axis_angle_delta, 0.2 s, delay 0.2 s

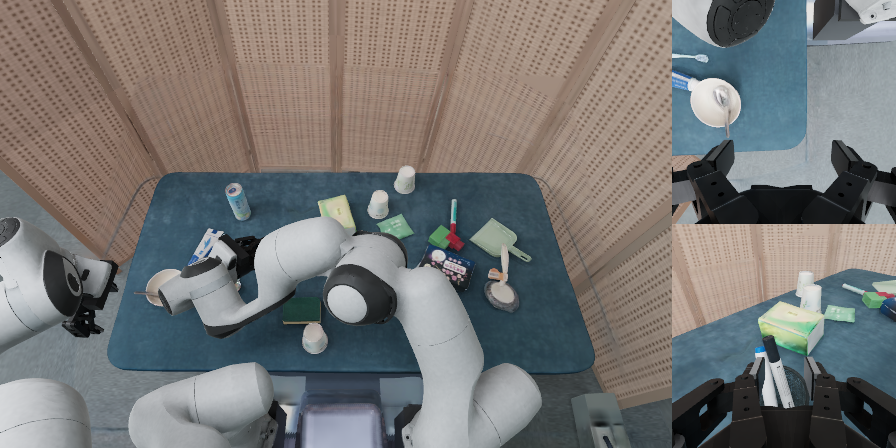R 447 210 154, 70 -60 -39, -66 -76 -1, 36. L 187 519 310, 1 -1 -100, -100 1 -1, 85. Camera -98 -4 1145, 53 3 -85, 4 -100 -1

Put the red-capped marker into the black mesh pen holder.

right position: 2.4 -11.7 0.7; rotation: 0.32 0.83 0.45 17.7; gripper: 3.6
left position: 0.0 0.0 0.0
